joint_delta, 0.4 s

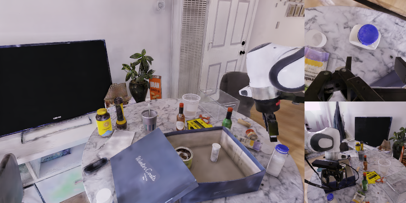R joints -7 -5 0 -157 -12 134 -20, 301 -67 182, -33 -12 -94, -38 92 2, 67. Camera 265 607 583, 65 -62 -44, -70 -72 -2

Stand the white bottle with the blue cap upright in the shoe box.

R479433482453515482530501
